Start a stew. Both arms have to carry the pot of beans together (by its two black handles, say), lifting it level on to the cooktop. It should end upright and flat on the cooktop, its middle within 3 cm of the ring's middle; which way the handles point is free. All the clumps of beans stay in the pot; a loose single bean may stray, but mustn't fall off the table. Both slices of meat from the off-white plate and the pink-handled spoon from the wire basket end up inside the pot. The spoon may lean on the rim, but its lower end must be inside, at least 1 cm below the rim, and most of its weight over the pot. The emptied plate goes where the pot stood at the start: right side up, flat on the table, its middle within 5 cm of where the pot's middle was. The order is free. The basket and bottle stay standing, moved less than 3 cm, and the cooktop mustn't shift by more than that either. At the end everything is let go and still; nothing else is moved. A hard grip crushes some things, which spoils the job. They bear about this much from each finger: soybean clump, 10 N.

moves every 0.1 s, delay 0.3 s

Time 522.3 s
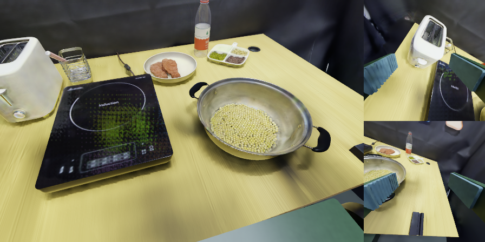C548 R601540310480537591589468532086e686554260 L378542323482565573578464552086e331550269 E486547

B518507500
B519507500
B519507500
B519507500
B519507500
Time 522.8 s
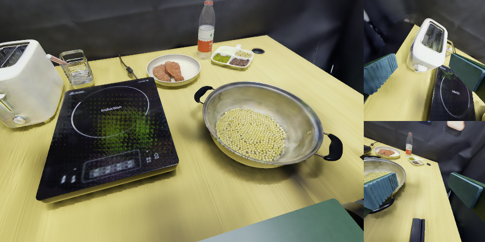C548 R603539310480537591589468532086e687552259 L380541324482565573578464551086e332549270 E486547

B518507500
B514505500
B509503500
hold
hold
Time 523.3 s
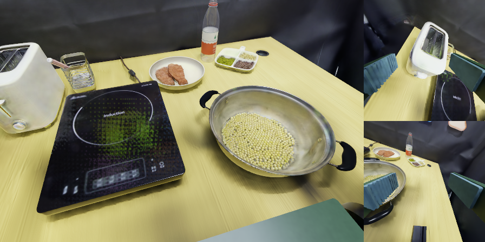C548 R602538311481537591589468532086e686552259 L380541325482565573578464551086e332548272 E486547

hold
hold
R491503507498501500491
R482505514496501501491
R470509525492503501500
R460512533489504502500
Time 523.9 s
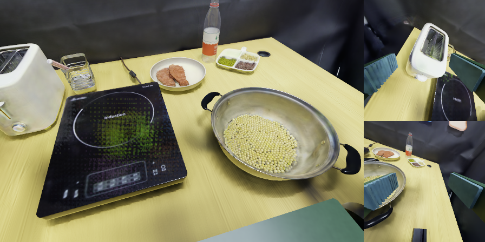C547 R603539315480537591589469532083e687549262 L381541328482565573578464551086e333548275 E486547

R456516537487504501500
R454517538487504501500
R453517538487504500500
R453517538487504500500
R452516538487504501500
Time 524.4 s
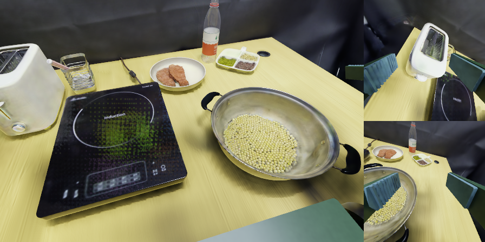C547 R583543330483551584592478532078e675514251 L381541328482565573578464551086e333548275 E486547

R452516538487504501500
R452516538487504502500
R452517538487503502500
R451517538487503502500
R451516537486504502500
